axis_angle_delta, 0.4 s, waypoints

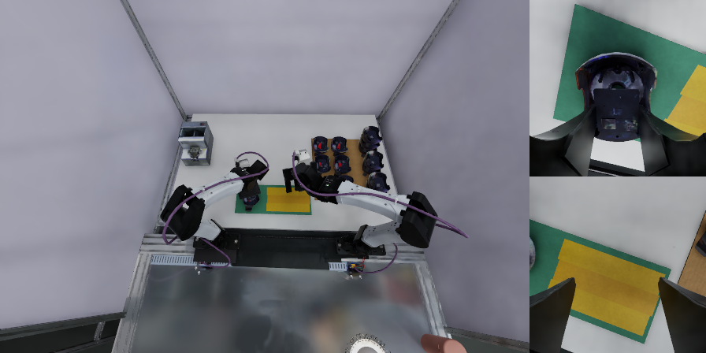R 241 -31 147, 70 30 -64, 34 -94 -7, 86. L 212 176 58, 38 14 -91, 35 -94 0, 40. Camera -182 57 966, 47 5 -88, 4 -100 -3

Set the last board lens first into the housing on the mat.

right gripper: 8.7
left position: 0.0 0.0 -0.4; rotation: 0.59 0.78 -0.18 0.6; gripper: 2.8
